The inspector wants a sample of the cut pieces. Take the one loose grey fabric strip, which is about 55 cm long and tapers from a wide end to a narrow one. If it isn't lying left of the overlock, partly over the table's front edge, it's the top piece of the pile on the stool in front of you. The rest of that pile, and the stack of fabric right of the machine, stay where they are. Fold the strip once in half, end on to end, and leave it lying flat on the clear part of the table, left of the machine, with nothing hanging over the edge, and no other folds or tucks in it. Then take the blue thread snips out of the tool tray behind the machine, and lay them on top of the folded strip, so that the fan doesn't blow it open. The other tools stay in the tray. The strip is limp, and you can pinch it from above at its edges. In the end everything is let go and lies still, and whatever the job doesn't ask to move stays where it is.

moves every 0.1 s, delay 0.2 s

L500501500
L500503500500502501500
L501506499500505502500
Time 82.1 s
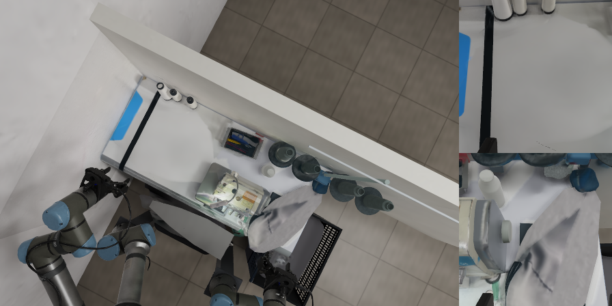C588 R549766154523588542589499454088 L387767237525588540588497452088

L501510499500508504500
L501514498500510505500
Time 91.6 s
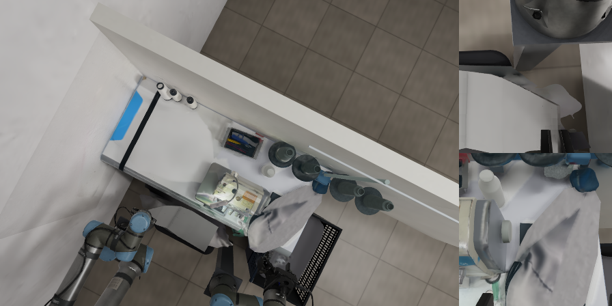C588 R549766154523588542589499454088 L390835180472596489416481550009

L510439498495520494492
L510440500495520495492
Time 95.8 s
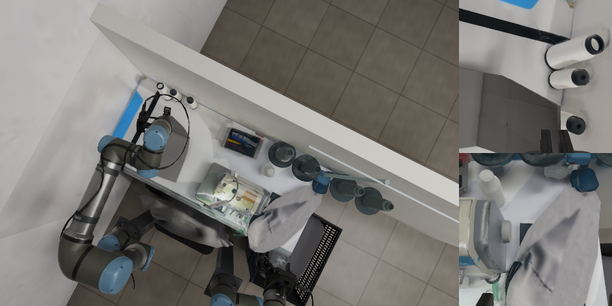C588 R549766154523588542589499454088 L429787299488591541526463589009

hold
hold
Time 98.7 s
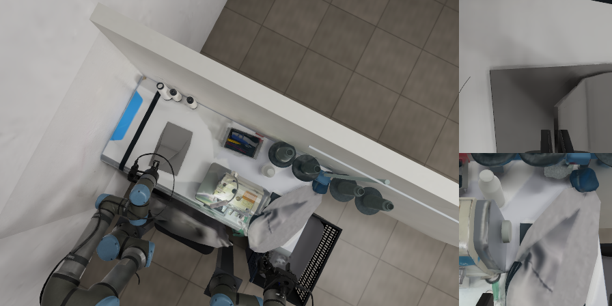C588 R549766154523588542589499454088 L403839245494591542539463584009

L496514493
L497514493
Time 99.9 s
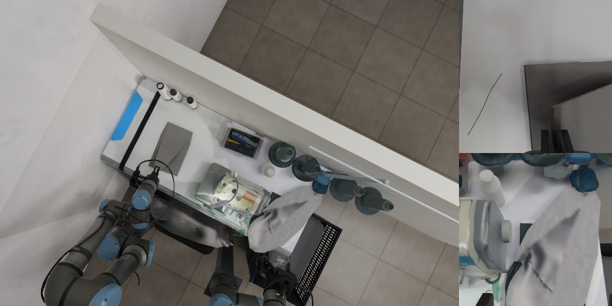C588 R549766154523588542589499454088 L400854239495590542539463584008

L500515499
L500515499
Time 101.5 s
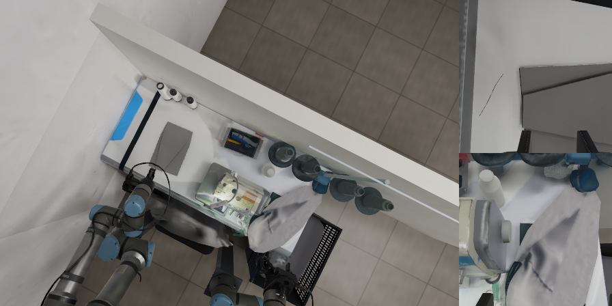C588 R549766154523588542589499454088 L400831235494591542539463585038

hold
hold
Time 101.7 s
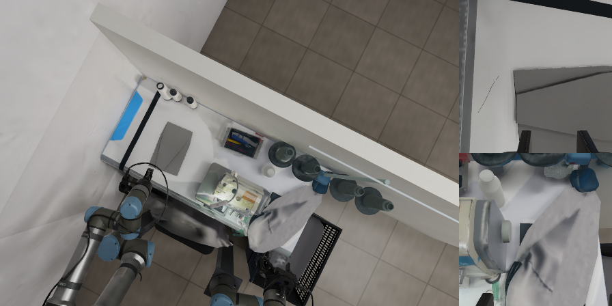C588 R549766154523588542589499454088 L400824235494591542539463585038

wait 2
L503498503
L510494510500501499500
L522489520499502497500
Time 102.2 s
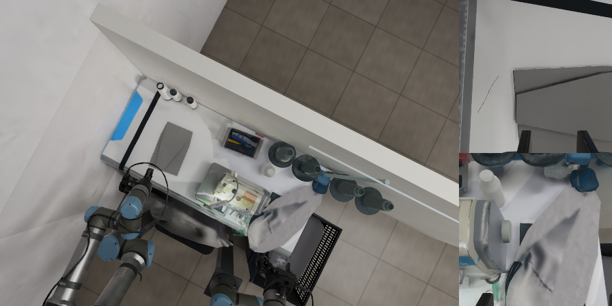C588 R549766154523588542589499454088 L400824235494591542539463585038

L536485531497502496500
L550485539496502495500
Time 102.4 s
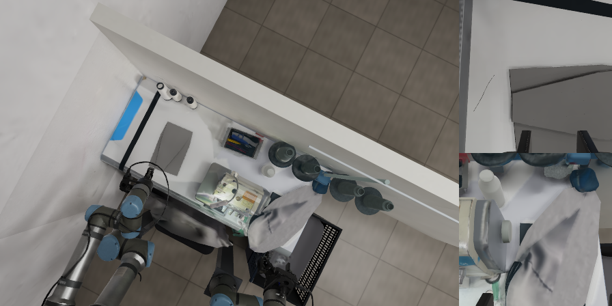C588 R549766154523588542589499454088 L402823237495591542539463584038

L563486546495503494500
L575490549495503493500
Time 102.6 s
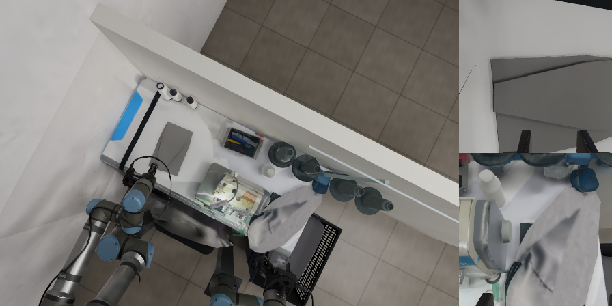C588 R549766154523588542589499454088 L409820243498591541539463584038

L586495550493503493500
L595503548493503493500
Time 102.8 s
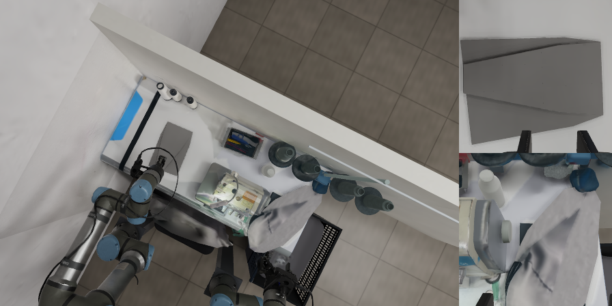C588 R549766154523588542589499454088 L421817252502592538539464585038

L603511543492504494500
L608520536492504494500
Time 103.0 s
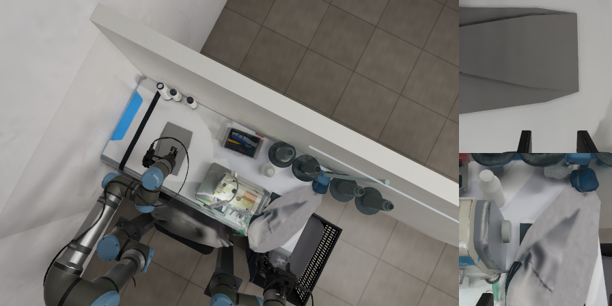C588 R549766154523588542589499454088 L437816261507594534539466586038

L610528527491503495500
L607535518491503495500
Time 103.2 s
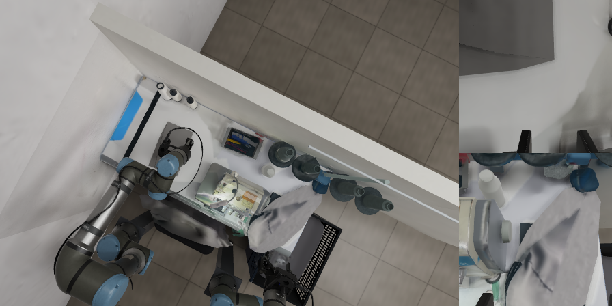C588 R549766154523588542589499454088 L455818269512595530540468586038

L602540509492502496500
L593542502493502497500
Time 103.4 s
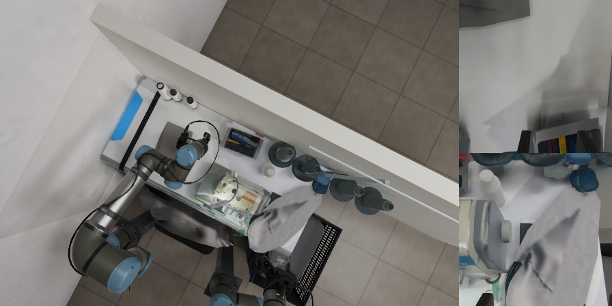C588 R549766154523588542589499454088 L475823274516596524540471587038

L581541496493502498500
L566536492494502498500
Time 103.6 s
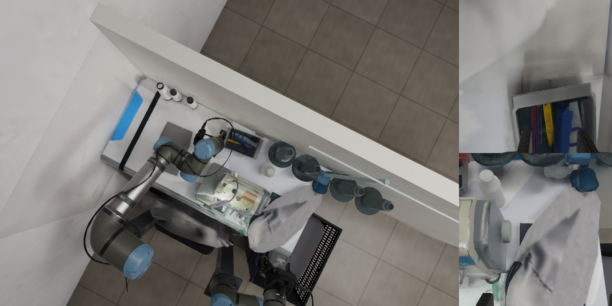C588 R549766154523588542589499454088 L493830276519596520541474588038

L549529491495501499500
L529519493
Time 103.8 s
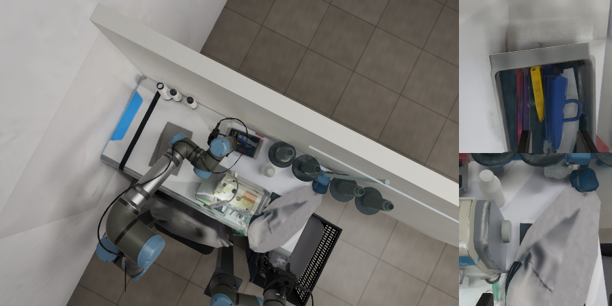C588 R549766154523588542589499454088 L508837275520597516542477588038

L513510497
L503504499
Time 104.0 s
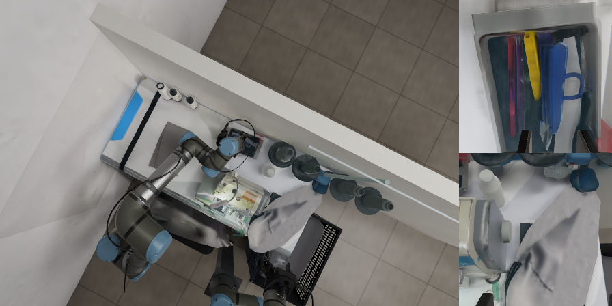C588 R549766154523588542589499454088 L516842274521597513542479588038

hold
hold
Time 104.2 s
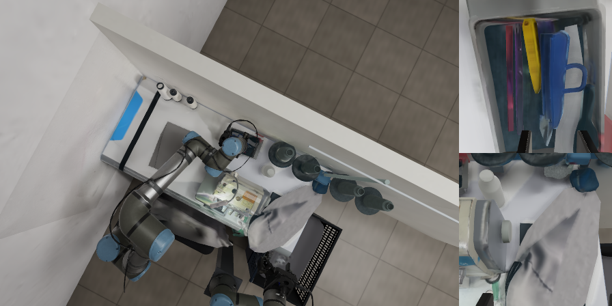C588 R549766154523588542589499454088 L518843273521597512542480589038

hold
L501505501
L502510502501500499500
L503514504
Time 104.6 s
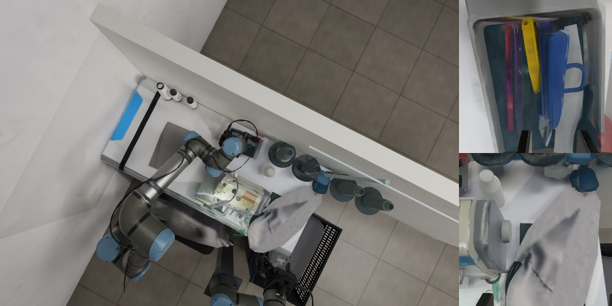C588 R549766154523588542589499454088 L518843273521597512542480589038

L502514503502499499500
L502515503502499499500
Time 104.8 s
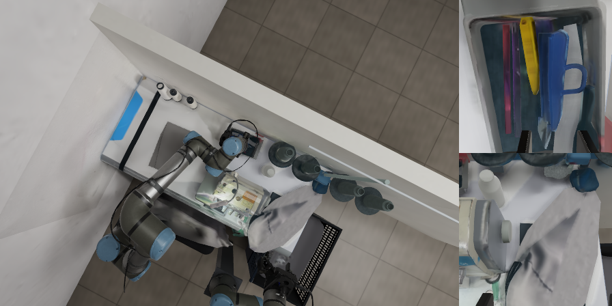C588 R549766154523588542589499454088 L518845274521597513542479588038

L503514503
L503516503502500499500
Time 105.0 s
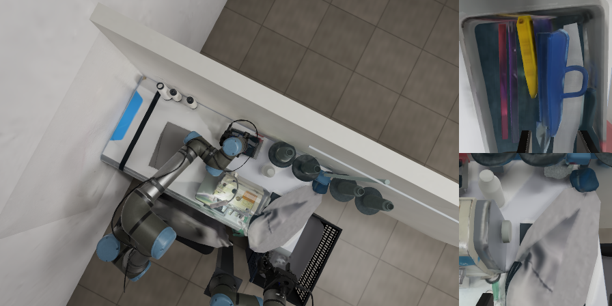C588 R549766154523588542589499454088 L519848275522597514541478588038

L503515503
L502513503
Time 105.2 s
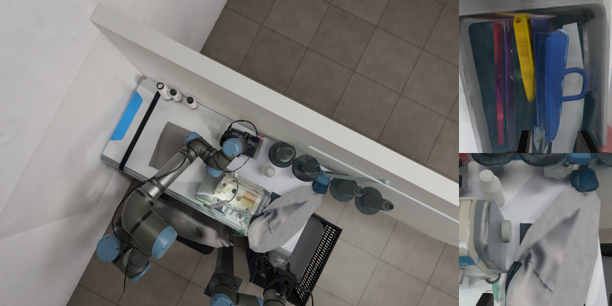C588 R549766154523588542589499454088 L520850275523596515541476588038

L502514502
L502510502
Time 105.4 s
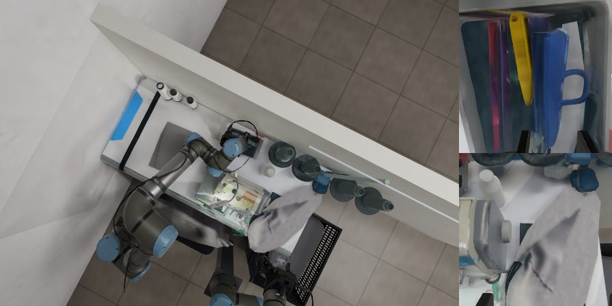C588 R549766154523588542589499454088 L520853276523596516541475588038

L502508502
L502505501
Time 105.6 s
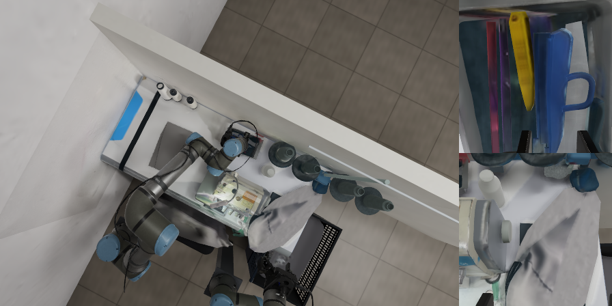C588 R549766154523588542589499454088 L520855276523596516541475588038

L502505501
L501503501500499500461
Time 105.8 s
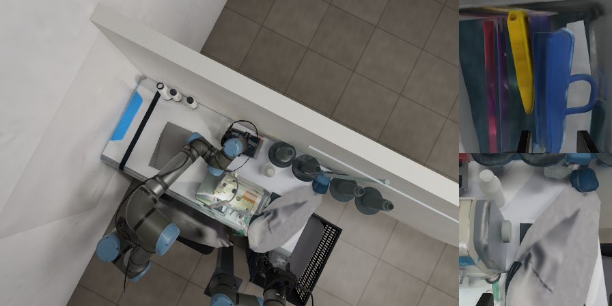C588 R549766154523588542589499454088 L521856276523596516541475588038

L500502501500499500461
L500500501500499500463
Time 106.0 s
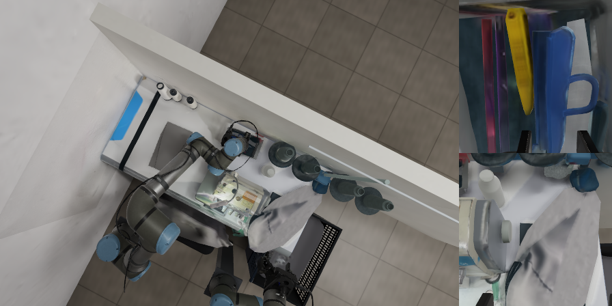C588 R549766154523588542589499454088 L521857276523596516540475588038

L500500500500500500475
L500500500500500500475
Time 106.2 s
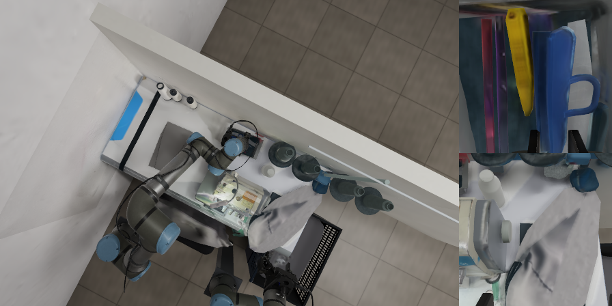C588 R549766154523588542589499454088 L521857277523596517540475588025

L500500500500500500475
L498493498
L497485497
L492472495
L489462495
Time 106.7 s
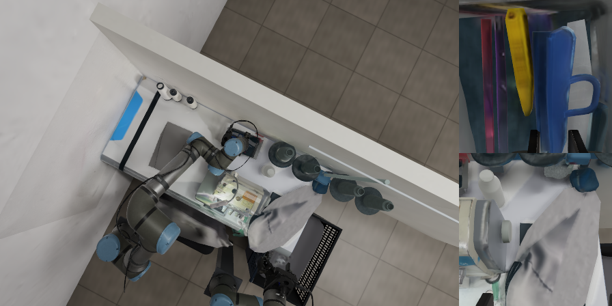C588 R549766154523588542589499454088 L521856276523596516540476588025

L478453497
L470447500
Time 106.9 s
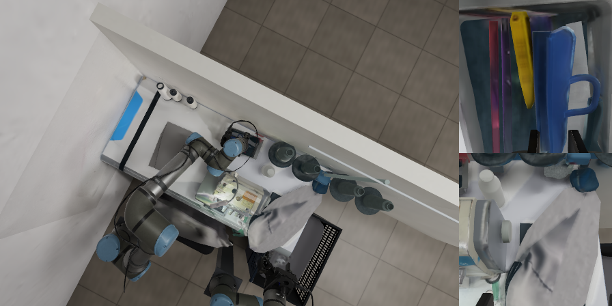C588 R549766154523588542589499454088 L520852275522596516540476588025

L477463502
L490482501
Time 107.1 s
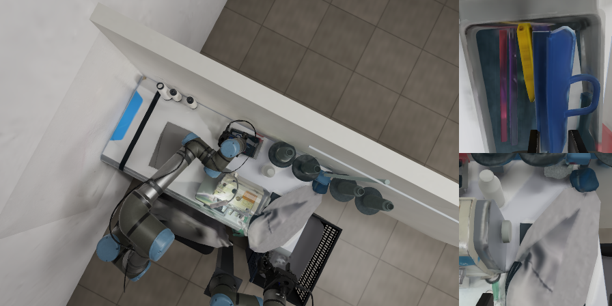C588 R549766154523588542589499454088 L517846275522596516540476588025

hold
hold
